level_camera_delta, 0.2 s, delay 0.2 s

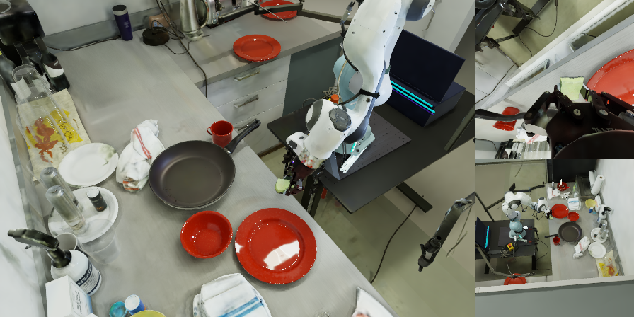R 165 919 663, -33 94 1, -4 0 -100, 47. Camera 985, 0 76 65, 100 0 0

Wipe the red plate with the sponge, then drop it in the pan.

R491476466500491500460
